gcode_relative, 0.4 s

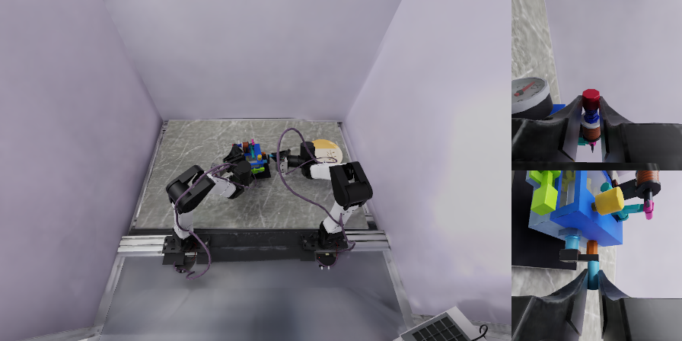R 393 -92 124, 31 92 -26, 49 8 87, 14. L 396 98 186, 87 49 0, 2 -3 100, 22. Camera -196 22 937, 53 -3 -85, -2 -100 2

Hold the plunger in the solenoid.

T1 G91 G1 X0.9 Y-1.0 Z-0.8 A-0.1 B-0.4 C0.1 S0.0
T2 G91 G1 X0.0 Y0.0 Z0.0 A0.0 B0.0 C0.0 S0.0
